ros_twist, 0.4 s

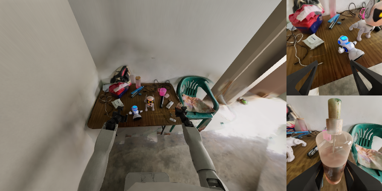R 681 -318 120, 98 9 -16, 9 -100 0, 46. L 583 247 158, 79 -17 -59, -25 -97 -6, 89. Base. Camera 158 58 865, 69 -1 -73, 0 -100 1

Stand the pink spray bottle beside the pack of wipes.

right_twist: {linear: {x: -0.039, y: 0.110, z: 0.005}, angular: {x: 0.01, y: 0.02, z: 0.31}}
right_gripper: {position: 0.034}
left_twist: {linear: {x: -0.019, y: -0.062, z: 0.032}, angular: {x: -0.09, y: -0.04, z: -0.36}}
left_gripper: {position: 0.089}
cmd_vel: {linear: {x: 0.000, y: 0.000}, angular: {z: 0.000}}
